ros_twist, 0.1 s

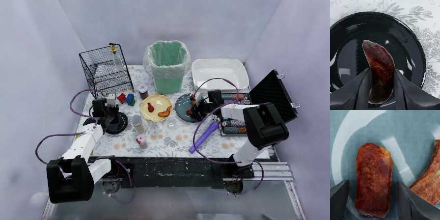R 332 -137 30, 36 66 -66, 87 -50 -2, 48. L 282 321 84, 68 1 -73, -2 -100 -2, 22. Camera -119 25 848, 50 1 -87, 0 -100 -2

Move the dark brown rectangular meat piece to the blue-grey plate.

right_twist: {linear: {x: 0.000, y: 0.003, z: 0.138}, angular: {x: 0.12, y: -0.38, z: -0.03}}
right_gripper: {position: 0.049}
left_twist: {linear: {x: 0.000, y: 0.000, z: 0.000}, angular: {x: 0.00, y: 0.00, z: 0.00}}
left_gripper: {position: 0.018}
